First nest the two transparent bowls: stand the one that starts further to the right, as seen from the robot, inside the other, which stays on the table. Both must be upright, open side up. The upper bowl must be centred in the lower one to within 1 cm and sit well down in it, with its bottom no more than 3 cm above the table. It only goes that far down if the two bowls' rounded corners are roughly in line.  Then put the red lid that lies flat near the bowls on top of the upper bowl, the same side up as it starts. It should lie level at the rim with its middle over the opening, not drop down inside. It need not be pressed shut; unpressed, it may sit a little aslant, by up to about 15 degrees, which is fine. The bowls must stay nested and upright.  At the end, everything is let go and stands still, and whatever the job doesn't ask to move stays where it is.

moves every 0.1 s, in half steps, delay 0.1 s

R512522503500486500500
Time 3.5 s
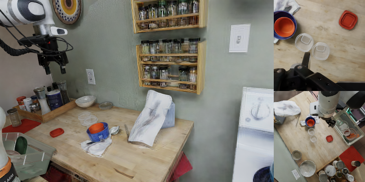C520 R405545446501600498405501532087e374466332

R521546508500472500500
R534570512500464500500
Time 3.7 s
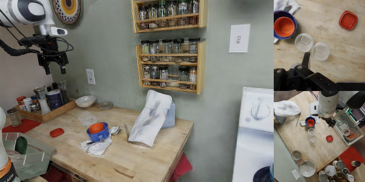C520 R405546446501600498404501529087e374466332

R544586514500464500500
R550592515500466500500
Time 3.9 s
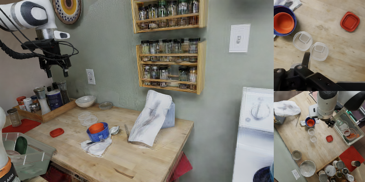C520 R407551447500600498402501521087e375465334

R539570512500474500500
R538568514501474498500
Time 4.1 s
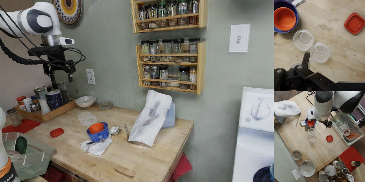C520 R410558448500600498401500514087e377464337

R540568515501472498500
R543578516503470499500
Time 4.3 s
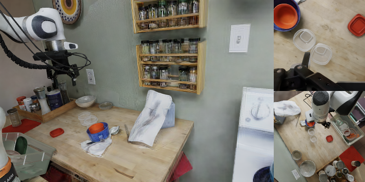C520 R412563448500600498400500508087e378464340

R539566512501474498500
R540570513501474498500
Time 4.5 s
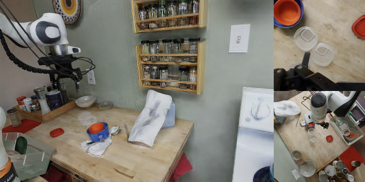C520 R415568449500600499400500502087e380464342

R541574515501472498500
R545580517501470498500
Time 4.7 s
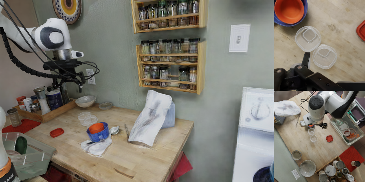C520 R417573450500600499400500496087e382463346

R538568514501476498500
R540570515501472498500
